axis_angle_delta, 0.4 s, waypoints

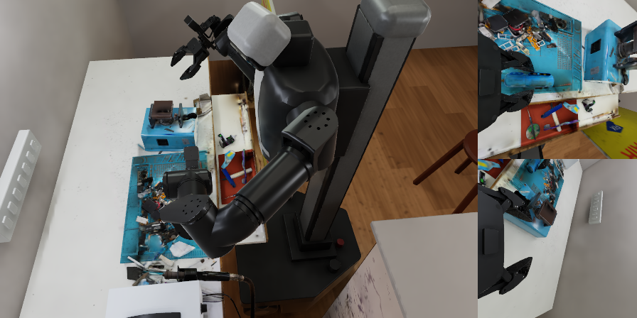R 374 -442 205, 76 32 -57, 39 -92 0, 92. L 307 13 26, 0 -50 -87, -100 0 0, 48. Camera 221 716 1107, -6 -61 -79, -100 9 0

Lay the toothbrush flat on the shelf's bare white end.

left position: -0.2 -0.2 0.2; rotation: -0.01 0.94 -0.34 0.4; gripper: 5.0
